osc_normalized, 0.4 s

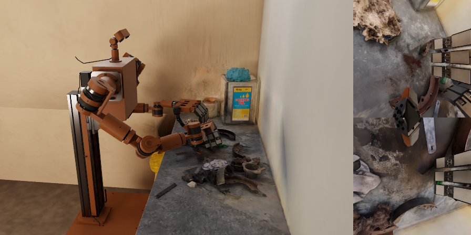R 505 26 32, 22 -23 -95, -84 -53 -7, 73, tips -132 -44 138, -175 -128 132, -152 -157 130, -126 -181 117. L 408 263 88, 1 7 -100, 93 37 3, 71, tips -132 54 133, -163 133 128, -139 162 127, -113 187 115. Camera 511 -1715 871, -9 93 -34, 99 10 0

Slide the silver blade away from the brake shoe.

[0.004, 0.002, -0.018, 0.000, 0.000, 0.000, -0.27, 0.000, 0.000, 0.000, 0.002, 0.003, -0.006, 0.000, 0.000, 0.000, 0.000, 0.000, 0.000, 0.000, 0.000, 0.000, 0.000, 0.000, 0.000, -0.15, 0.000, 0.000, 0.000, 0.000, 0.000, 0.000, 0.000, 0.000, 0.000, 0.000, 0.000, 0.000]
